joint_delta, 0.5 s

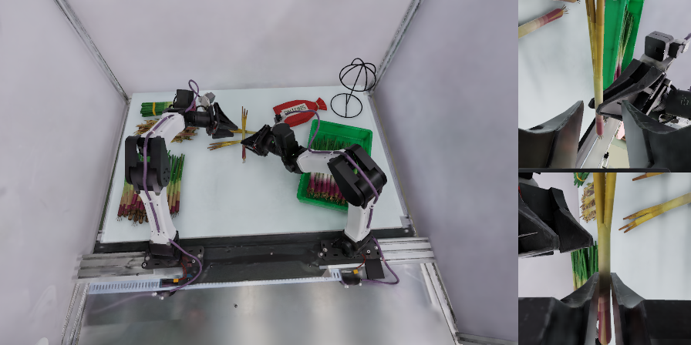R joints 35 108 57 31 -10 69, 388 46 124, 65 68 -34, -2 -43 -90, 12. L joints -8 121 91 -25 59 -35, 432 94 147, 18 -89 -42, 2 -42 91, 42. Camera -169 13 963, 45 -1 -89, -5 -100 -1

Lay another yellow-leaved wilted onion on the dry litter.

R500500500500500500498 L471500468558482469500
